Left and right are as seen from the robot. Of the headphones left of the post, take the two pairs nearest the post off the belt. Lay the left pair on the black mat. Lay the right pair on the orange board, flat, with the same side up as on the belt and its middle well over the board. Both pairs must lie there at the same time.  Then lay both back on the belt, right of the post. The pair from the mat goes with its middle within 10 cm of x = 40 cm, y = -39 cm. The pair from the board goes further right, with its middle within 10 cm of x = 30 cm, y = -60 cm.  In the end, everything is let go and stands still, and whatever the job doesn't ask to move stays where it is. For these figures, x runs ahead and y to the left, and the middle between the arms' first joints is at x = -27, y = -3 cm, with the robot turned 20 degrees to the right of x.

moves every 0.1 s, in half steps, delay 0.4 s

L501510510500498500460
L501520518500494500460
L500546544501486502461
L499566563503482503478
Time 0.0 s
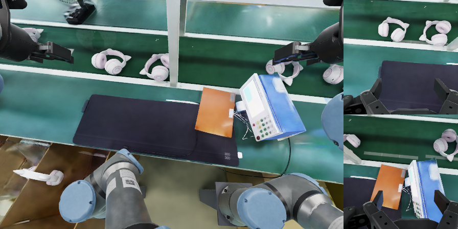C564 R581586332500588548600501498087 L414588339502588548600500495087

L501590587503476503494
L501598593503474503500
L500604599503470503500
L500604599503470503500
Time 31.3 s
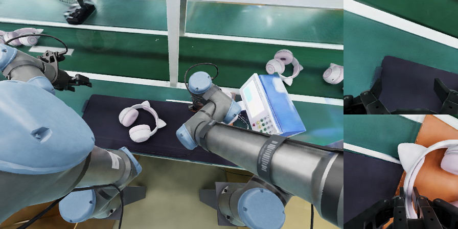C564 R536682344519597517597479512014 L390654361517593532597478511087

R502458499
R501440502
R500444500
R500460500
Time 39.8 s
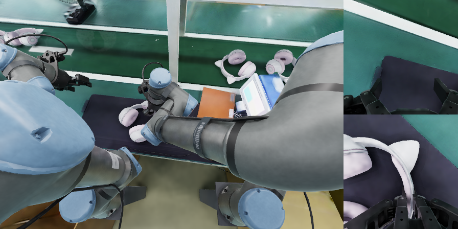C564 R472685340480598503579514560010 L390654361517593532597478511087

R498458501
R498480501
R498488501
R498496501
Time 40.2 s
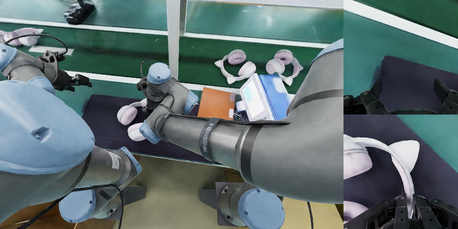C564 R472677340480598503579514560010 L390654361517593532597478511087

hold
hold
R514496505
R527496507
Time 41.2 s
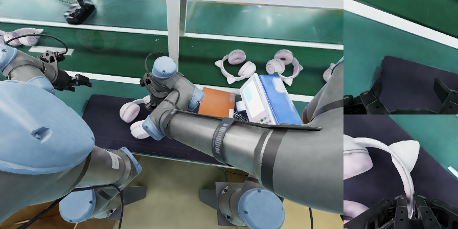C564 R479673342479598503579515560010 L390654361517593532597478511087

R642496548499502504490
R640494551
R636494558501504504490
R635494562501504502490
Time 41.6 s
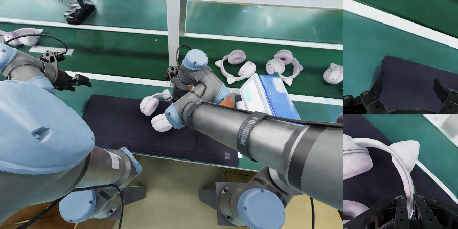C564 R503672350477597504579516559010 L390654361517593532597478511087

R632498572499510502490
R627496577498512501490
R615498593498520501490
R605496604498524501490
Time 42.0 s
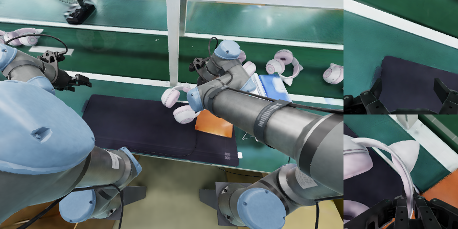C564 R529671359475597505580517558010 L390654361517593532597478511087

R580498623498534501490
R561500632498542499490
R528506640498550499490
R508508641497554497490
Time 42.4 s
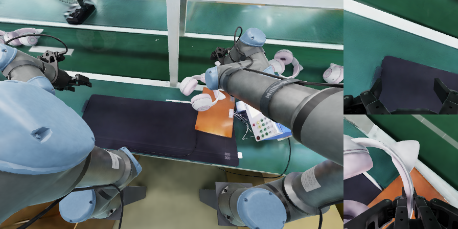C564 R551670375475597506584518550010 L390654361517593532597478511087

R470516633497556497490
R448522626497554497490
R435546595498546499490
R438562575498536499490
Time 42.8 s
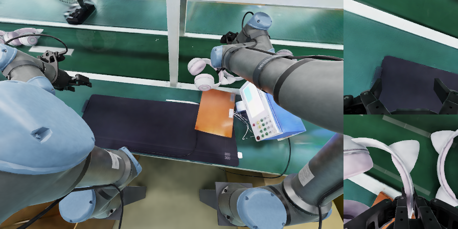C564 R561669399478597512595518525010 L390654361517593532597478511087

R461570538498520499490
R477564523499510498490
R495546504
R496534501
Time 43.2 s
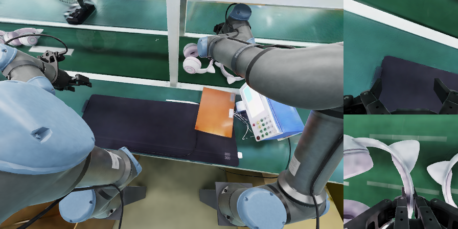C564 R552674420484597516598517493010 L390654361517593532597478511087

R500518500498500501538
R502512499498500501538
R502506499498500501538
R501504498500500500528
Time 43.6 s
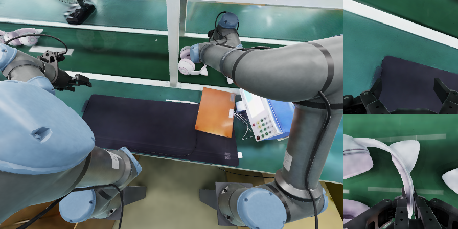C564 R548684424486598517598516487010 L390654361517593532597478511087

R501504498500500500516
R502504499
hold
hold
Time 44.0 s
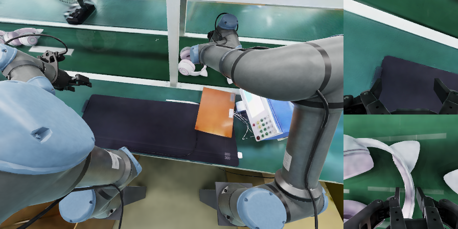C564 R548685424486598517598516487038 L390654361517593532597478511087

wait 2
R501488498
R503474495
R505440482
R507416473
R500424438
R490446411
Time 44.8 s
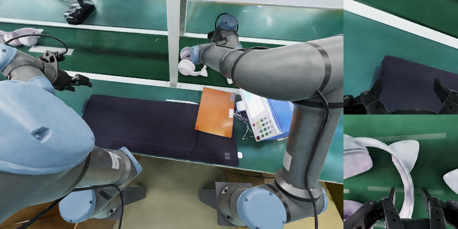C564 R548685424486598516598516487048 L390654361517593532597478511087

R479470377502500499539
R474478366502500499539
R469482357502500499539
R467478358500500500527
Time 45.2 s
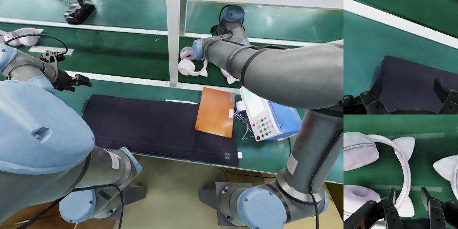C564 R549673416486598516598516487048 L390654361517593532597478511087

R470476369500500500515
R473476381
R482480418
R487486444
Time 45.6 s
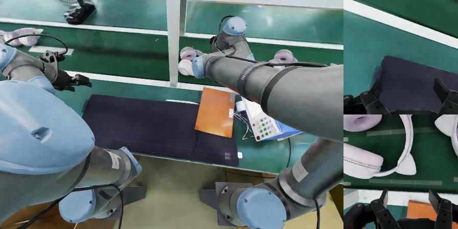C564 R544670392486598516598516487078 L390654361517593532597478511087

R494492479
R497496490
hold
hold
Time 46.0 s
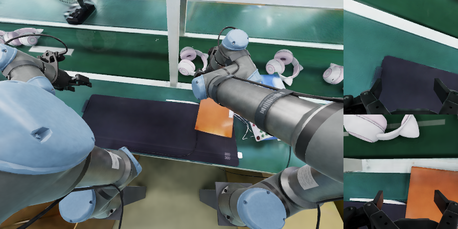C564 R540666372486598516598516487087 L390654361517593532597478511087

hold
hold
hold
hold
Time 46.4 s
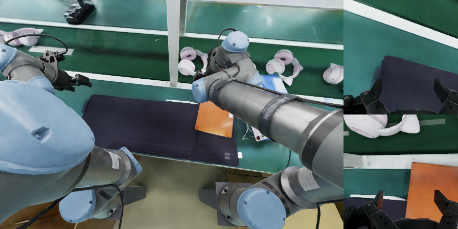C564 R539666370486598516598516487087 L390654361517593532597478511087

hold
hold
hold
hold
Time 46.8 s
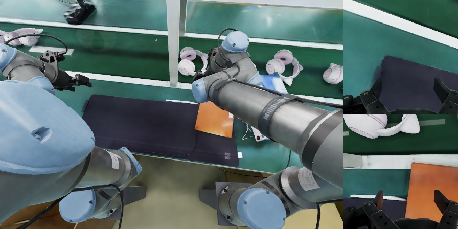C564 R539666370486598516598516487087 L390654361517593532597478511087

hold
hold
hold
hold
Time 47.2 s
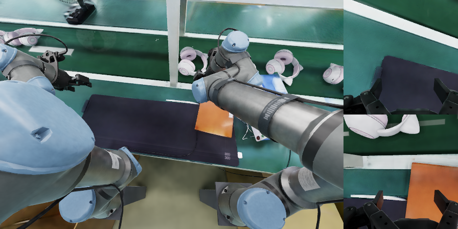C564 R539666370486598516598516487087 L390654361517593532597478511087

done
